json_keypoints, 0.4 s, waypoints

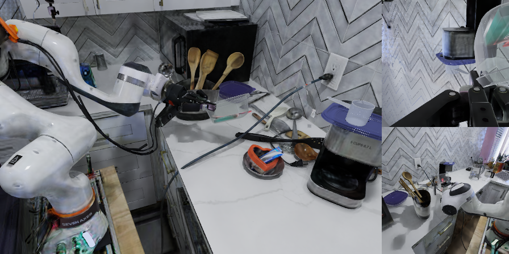R 469 5 189, 55 -83 -7, 83 55 0, 7. Camera 107 -559 574, 37 73 -57, 89 -45 -1
{"arm": {"points": [402.8, 104.9, 197.6, 458.0, -2.1, 189.3, 480.1, 12.6, 189.5]}}

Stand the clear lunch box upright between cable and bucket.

{"arm": {"points": [395.0, 141.9, 177.8, 457.8, 40.0, 164.7, 473.8, 52.2, 162.4]}}
